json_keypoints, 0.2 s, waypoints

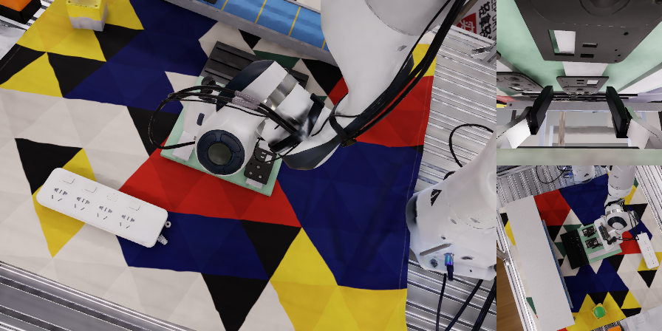R 438 -100 29, 1 -74 -67, 100 2 -1, 65. Camera 399 423 743, -1 -49 -87, -94 -30 18
{"arm": {"points": [436.4, -10.4, 109.1, 394.9, -100.7, 29.3, 480.3, -98.9, 28.6]}}

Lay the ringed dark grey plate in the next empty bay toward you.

{"arm": {"points": [438.0, -12.0, 106.9, 396.8, -102.7, 27.2, 483.3, -100.6, 27.1]}}
